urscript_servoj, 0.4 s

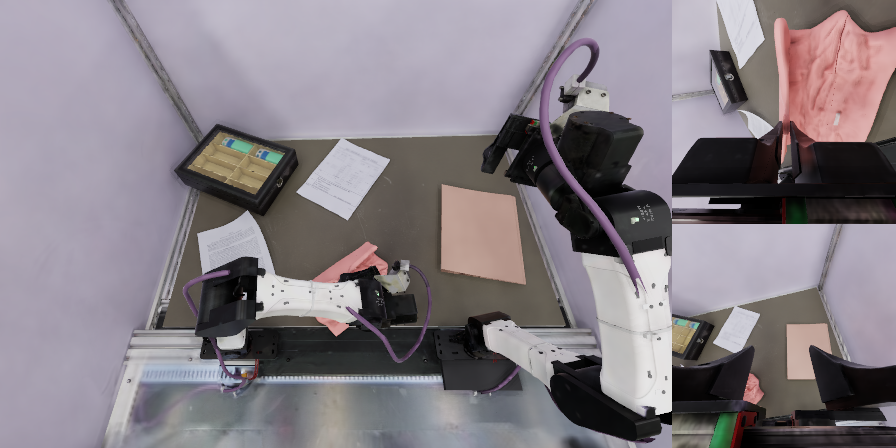R joints 11 59 92 -54 17 15, 279 -295 413, 92 -11 -37, -17 -97 -14, 85. L joints -85 104 72 -56 -50 -21, 151 20 108, 76 6 -65, -57 -42 -71, 9. Camera -111 16 847, 49 4 -87, 0 -100 -4
servoj([0.1907, 1.0377, 1.6021, -0.9438, 0.2968, 0.2559]) # right
rq_move(0) # right
servoj([-1.4843, 1.8224, 1.2570, -0.9814, -0.8753, -0.3594]) # left
rq_move(228) # left

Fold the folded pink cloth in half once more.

servoj([-1.2926, 1.5958, 1.2190, -0.9314, -0.7264, -0.1007]) # left
rq_move(255) # left
